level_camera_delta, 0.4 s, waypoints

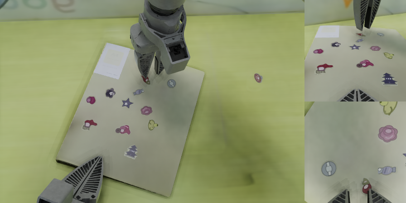R -2 771 540, -10 99 10, -92 -5 -38, 22. L -111 790 322, 32 42 85, 94 0 -35, 0. Camera 817, 0 86 51, 100 0 0

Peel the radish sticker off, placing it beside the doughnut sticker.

R489509498500499500501 L501500501500500500500
